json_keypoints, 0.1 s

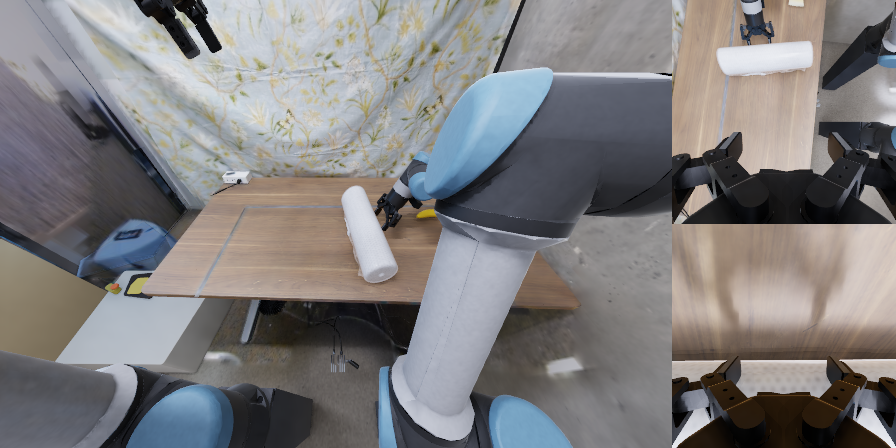R 605 -140 59, -8 41 -91, -98 -20 0, 85. L 451 240 609, 3 -31 -95, -100 -9 0, 85. Camera 37 15 630, 69 3 -72, 3 -100 -2
{"right": {"points": [614.6, -189.7, 167.9, 656.0, -129.6, 59.1, 553.1, -150.1, 59.3]}, "left": {"points": [447.2, 276.8, 722.9, 398.4, 235.2, 608.7, 502.8, 244.8, 608.7]}}

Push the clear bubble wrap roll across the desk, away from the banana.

{"right": {"points": [607.0, -167.6, 170.9, 651.6, -109.8, 62.1, 547.7, -124.8, 62.3]}, "left": {"points": [447.2, 276.8, 722.8, 398.4, 235.2, 608.6, 502.9, 244.8, 608.7]}}
